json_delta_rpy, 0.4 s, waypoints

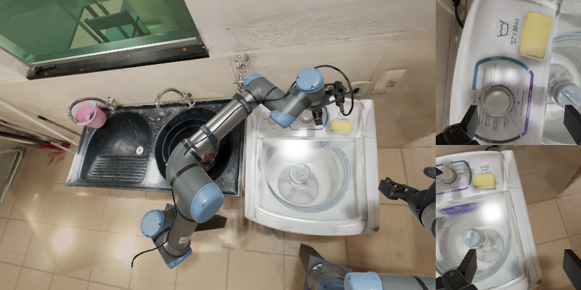R 370 -434 438, 50 2 -87, 0 -100 -2, 87. L 656 -193 226, 19 -18 -97, -94 -32 -12, 88. Camera 192 -156 1120, 23 35 -91, 30 -91 -28

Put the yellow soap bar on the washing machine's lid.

{"left": {"position": {"x": 6.7, "y": -102.3, "z": -85.0}, "rotation": {"roll": 2.5, "pitch": -4.3, "yaw": -13.8}}}
